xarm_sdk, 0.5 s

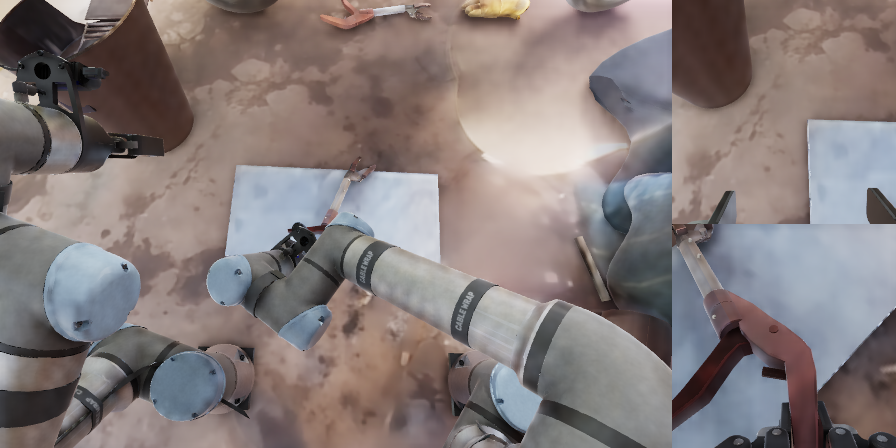R 266 86 112, 33 -37 -87, -76 -66 0, 20. L 371 373 419, 48 2 -88, 2 -100 -1, 88. Camera 67 27 920, 34 2 -94, 2 -100 -1
right.set_servo_cartesian([265.8, 85.6, 112.4, -179.7, -29.8, -49.2])
right.set_gripper_position(194)
left.set_servo_cartesian([370.7, 373.4, 419.0, -179.5, -28.5, 0.7])
left.set_gripper_position(850)

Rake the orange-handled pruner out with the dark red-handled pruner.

right.set_servo_cartesian([284.9, 91.8, 176.5, -161.7, -19.3, -69.3])
right.set_gripper_position(0)
